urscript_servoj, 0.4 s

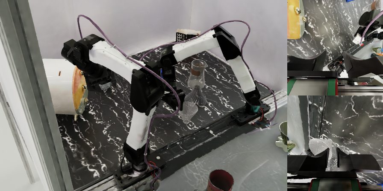R joints 53 121 95 -72 -30 -56, 162 7 64, -47 19 -86, 86 33 -39, 26. L joints 20 79 86 -84 40 37, 246 296 253, 38 -54 -75, -45 -82 36, 60. Camera -616 690 938, 66 -43 -62, -54 -84 0
servoj([0.9322, 2.1144, 1.6498, -1.2552, -0.5169, -0.9784]) # right
rq_move(179) # right
servoj([0.3467, 1.3812, 1.4944, -1.4586, 0.6975, 0.6467]) # left
rq_move(83) # left

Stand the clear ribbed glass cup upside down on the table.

servoj([0.9398, 2.0881, 1.6269, -1.2487, -0.5173, -0.9618]) # right
rq_move(255) # right
rq_move(82) # left
